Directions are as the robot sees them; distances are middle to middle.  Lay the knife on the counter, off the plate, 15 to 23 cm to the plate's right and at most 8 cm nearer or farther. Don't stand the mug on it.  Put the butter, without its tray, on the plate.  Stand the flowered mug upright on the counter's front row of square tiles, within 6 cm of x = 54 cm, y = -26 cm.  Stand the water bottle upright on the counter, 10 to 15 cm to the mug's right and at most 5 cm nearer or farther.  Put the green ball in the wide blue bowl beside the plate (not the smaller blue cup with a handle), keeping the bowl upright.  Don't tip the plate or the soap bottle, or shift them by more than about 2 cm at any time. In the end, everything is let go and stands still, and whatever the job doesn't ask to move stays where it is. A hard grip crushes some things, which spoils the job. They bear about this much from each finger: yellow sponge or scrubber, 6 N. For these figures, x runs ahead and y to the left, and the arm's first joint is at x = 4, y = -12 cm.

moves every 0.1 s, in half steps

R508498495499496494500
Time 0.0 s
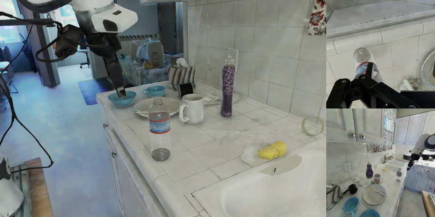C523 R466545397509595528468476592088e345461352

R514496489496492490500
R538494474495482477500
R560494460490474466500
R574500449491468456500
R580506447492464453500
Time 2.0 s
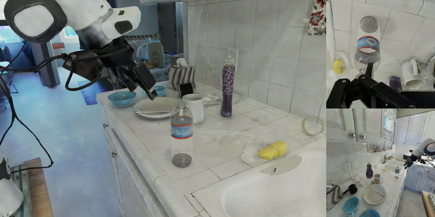C523 R484547388538587532436500577088e347462346

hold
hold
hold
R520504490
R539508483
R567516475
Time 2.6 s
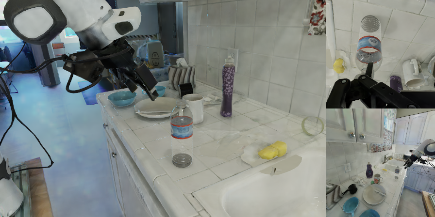C523 R486547386539586533436500577088e349462346

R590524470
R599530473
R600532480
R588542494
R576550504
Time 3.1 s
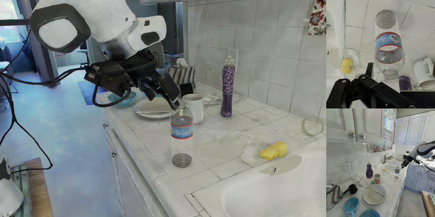C523 R498553382539586533435500576088e363458347

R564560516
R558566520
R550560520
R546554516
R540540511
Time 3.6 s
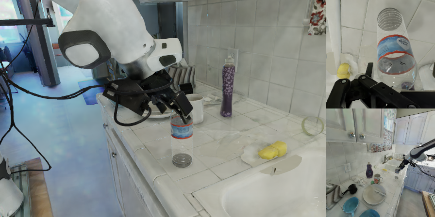C523 R505564386538587533435499576088e377456353

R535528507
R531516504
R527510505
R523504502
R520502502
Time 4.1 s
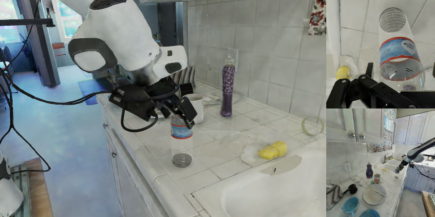C523 R507568387537587532435500576088e382456357

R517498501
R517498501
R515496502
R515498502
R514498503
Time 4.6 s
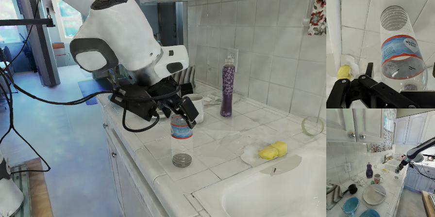C523 R508567387538587532436500576088e382456358

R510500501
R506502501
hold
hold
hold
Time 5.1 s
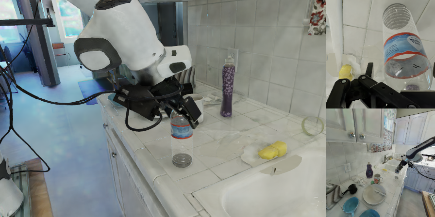C523 R510568387538587531436501577088e384456360

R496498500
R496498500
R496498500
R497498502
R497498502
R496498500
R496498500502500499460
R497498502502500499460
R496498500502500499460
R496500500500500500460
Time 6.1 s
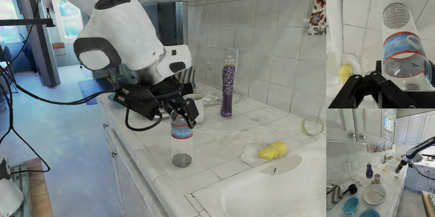C523 R510567387538587532436500577062e384456360

R496500500500500500460
R496502500500500500460
R497502499500500500460
R497502499500500500460
R497502499
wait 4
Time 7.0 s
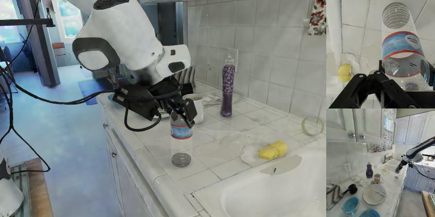C523 R509567387538586532436500577058e383456359

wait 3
R499488498
R499472498
R503462486
R508454476
R515458460
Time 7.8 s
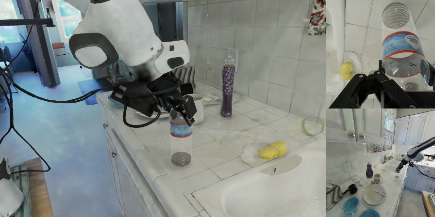C523 R509565385539587532435501576058e381456358

R521464447
R522478448
R522492453
R519504469
R519512486
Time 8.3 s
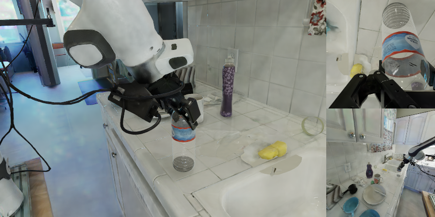C523 R510563377539586532436500577058e380456356

R520514497
R521516503
R521514503
R522510501
R523504500
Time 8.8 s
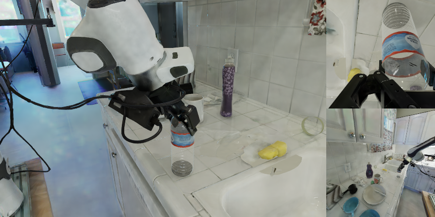C523 R509567377537587533435499576058e382456357

R524500497
R524500497
R524500497
R524500497
R522500498
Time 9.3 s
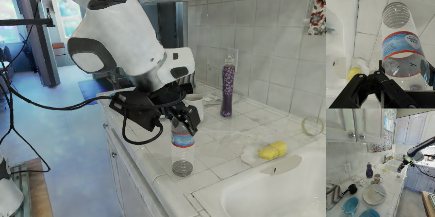C523 R509567377538586534435498576058e383456357

R521500496
R521500496
R520500497
R516500495
R510498496
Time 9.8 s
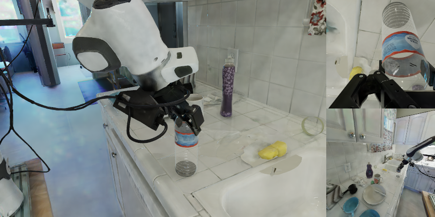C523 R512567377538587532436500577058e385456359

R504498495
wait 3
R497498502
R497498502
R497498502
R497498502
R497498502
R497498502
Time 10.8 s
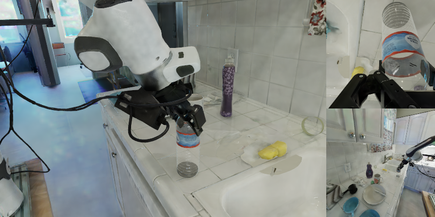C523 R513567377539587531436501577058e385456360

R497498502500500500521
R497498502500500500521
R497498502500500500521
R497498502500500500513
R497500502
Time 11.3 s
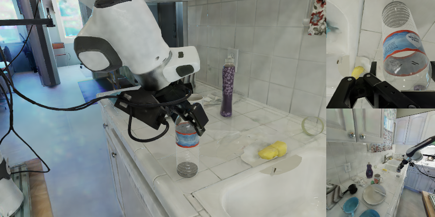C523 R512567377539587532436500577079e385456360

hold
hold
hold
hold
hold
